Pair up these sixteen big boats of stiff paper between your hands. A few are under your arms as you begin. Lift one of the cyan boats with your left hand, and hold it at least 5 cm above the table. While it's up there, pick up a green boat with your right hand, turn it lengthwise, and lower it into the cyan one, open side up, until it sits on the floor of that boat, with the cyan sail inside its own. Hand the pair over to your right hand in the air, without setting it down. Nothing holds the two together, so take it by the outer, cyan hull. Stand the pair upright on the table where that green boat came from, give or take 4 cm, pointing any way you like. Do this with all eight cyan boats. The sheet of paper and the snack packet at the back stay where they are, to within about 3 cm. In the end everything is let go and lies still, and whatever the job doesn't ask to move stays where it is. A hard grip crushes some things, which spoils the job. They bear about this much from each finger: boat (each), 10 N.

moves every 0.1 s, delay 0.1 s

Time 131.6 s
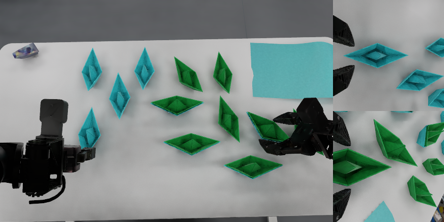C566 R568711327449574543564500577078e619617227 L438693307501591540600501495037e373615233

R499470500500501500495 L500522504500499500500
R498456502501502499495 L500530506
R489452505502507499495 L500530502499499499495
R480456505501512500495 L499525500499499500495
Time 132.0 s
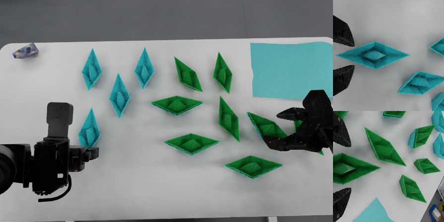C566 R567696328452575546569500572074e621612226 L439703310502591541600500496037e375619233

R465472503501519500495 L499515499500500500495
R458484505501525500495 L501508499500500500495
R451494500500524502495 L498503500500499500495
R454497502500522501495 L499502500500500500495
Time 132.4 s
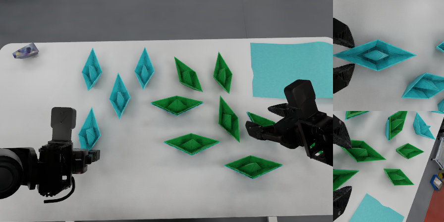C566 R556689330469574559588499548070e620614227 L438707310501591541600500496031e376621233

R465501501500516501495e474542509 L499501499500500500495
R474502501500510502495e478533504 L499500499499500500495
R489509500500506501495 L499500499499500500495
R495514498500501501495 L499499501500500501495
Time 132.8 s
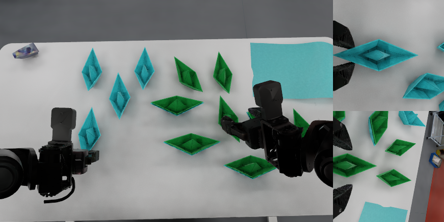C566 R544689332482574565596499528064e612628231 L438708309502592540600500496025e376621233

R500511498499500500495 L500499501500500500495
R500506497498500500495 L501500500500500500495
R499502499499500500495 L500494500500500500495
R500500500500500500495 L500489500500500500495
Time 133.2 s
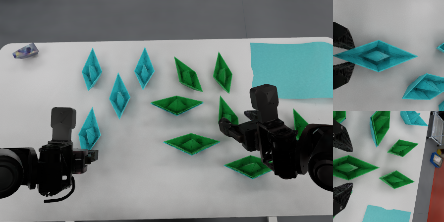C566 R543692331482574565596500527059e610629231 L438708309501592540600500496022e376621233

R500500500500500500495 L499474501501500500508
R500501500500500500495 L500462501
R500501500500500500495 L500456503
R500500500500500500495 L501457503
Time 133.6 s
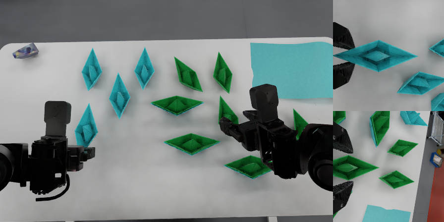C566 R543692331482574565596500527052e610630231 L438695309501592540600500496022e374616233

R500500500500500500495 L500468503
R500500500500500500495 L500479503
L500491501
L500496501
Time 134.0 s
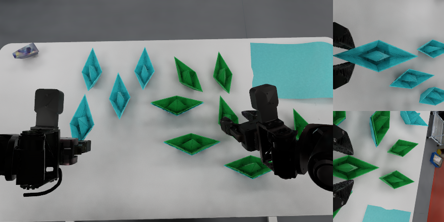C566 R543692331482574565596500527048e610630231 L438686310502591541600500496022e373613234

hold
hold
R500505502500500500495 L499499500500500500506
R499511504500500500495
R498522505500500500491
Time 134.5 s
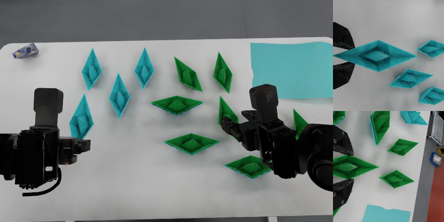C566 R543693332482574565596500527045e610630231 L438685310501591541600500496022e372612234

R497530507500500500491
R497531503499500500491
R498527499498500500491
R499517498499500500491
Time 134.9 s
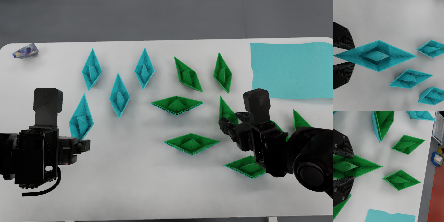C566 R543703335482574565596499527034e607634231 L438685310501591541600500496022e372612234

R499510498499500500491
R498505498499500501491
R499502499500500501491
R500501499500500500491
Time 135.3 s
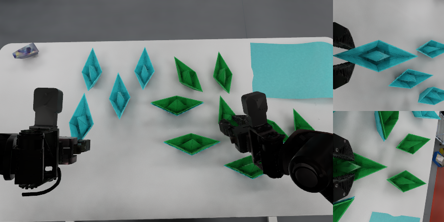C566 R542706335482574565596500527024e606635231 L438685310502591541600500496022e372612234

R500501498500500500491
R500501499500500500494
hold
L503500501500504500500
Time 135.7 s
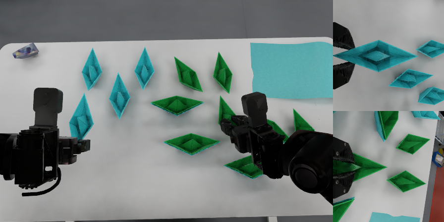C566 R542707335482574565596500527016e606635231 L438685310502591541600500496022e372612234

L505500502500507500500
R500494499 L509500506500515501500
R500488499 L513501507500522501500
R500469501 L516500509500528500500
